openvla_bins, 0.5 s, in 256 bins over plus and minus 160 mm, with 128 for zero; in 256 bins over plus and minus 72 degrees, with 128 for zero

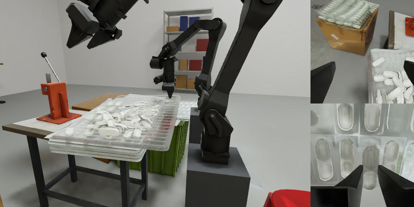R 83 -44 997, 7 92 38, 17 -39 91, 16. L -192 -154 473, -74 60 31, 18 -26 95, 86. Camera 339, 0 -97 -25

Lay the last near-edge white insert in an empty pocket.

129 138 132 128 128 129 38 128 128 128 128 128 128 255
